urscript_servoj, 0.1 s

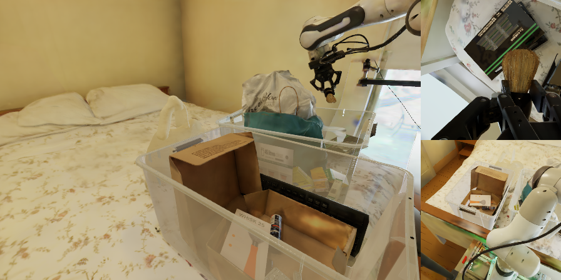R joints -11 31 -17 -75 -9 89 34, 551 -322 246, -36 -17 -92, 78 48 -40, 30. Camera 176 765 449, 69 -59 -41, -66 -75 -2
servoj([-0.1886, 0.5399, -0.2956, -1.3064, -0.1578, 1.5493, 0.5993])
rq_move(167)

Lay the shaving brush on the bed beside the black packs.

servoj([-0.2081, 0.5872, -0.3117, -1.3333, -0.1311, 1.6565, 0.6843])
rq_move(255)
